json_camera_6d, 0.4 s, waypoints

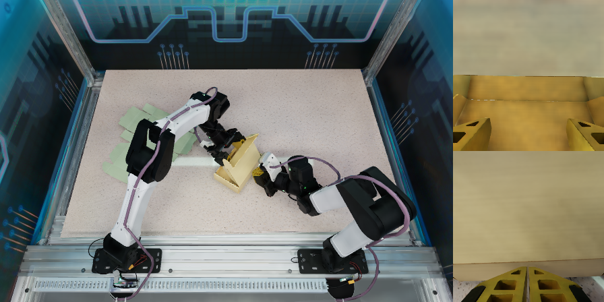R 96 74 998, -74 -20 64, 57 -69 44, 0. L 37 25 999, 60 71 37, 57 -70 43, 58. Camera 946, 0 -50 -86
{"right": {"position": [0.096, 0.074, 0.998], "rotation": [-0.358, -0.690, -0.630, 0.573, -0.695, 0.435], "gripper": 0.000}, "left": {"position": [0.037, 0.025, 0.999], "rotation": [-0.563, 0.049, 0.825, 0.567, -0.704, 0.428], "gripper": 0.058}}

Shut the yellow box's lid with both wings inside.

{"right": {"position": [0.075, 0.034, 0.954], "rotation": [-0.411, -0.688, -0.598, 0.563, -0.707, 0.427], "gripper": 0.000}, "left": {"position": [0.019, 0.020, 1.007], "rotation": [-0.603, 0.020, 0.797, 0.546, -0.719, 0.431], "gripper": 0.040}}
